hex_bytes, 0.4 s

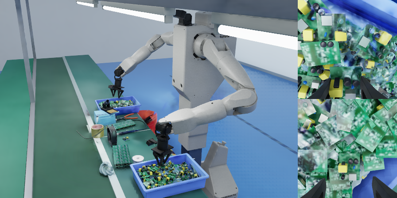R -286 837 2364, -15 98 -13, -84 -6 54, 57. L 69 843 1317, -2 100 1, 72 1 69, 35. Camera 960, 0 34 94, 100 0 0

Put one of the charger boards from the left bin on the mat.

8008008008008008005C97FA80579A7F6801803FFF
